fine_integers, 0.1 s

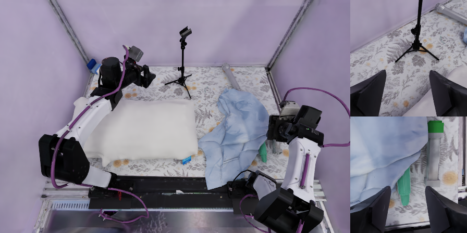R 208 -406 139, 58 -11 -81, -12 -99 5, 51. L 444 144 280, 78 -59 -20, -61 -79 0, 61. Camera -120 9 855, 51 2 -86, 1 -100 -2
20809,-40602,13874,29060,-1599,9417,5080,44409,14384,27961,20535,-6969,16699,6137

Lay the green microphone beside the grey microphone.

17194,-39401,11313,29768,-1387,8713,5074,44410,14382,27959,20539,-6965,16700,6154
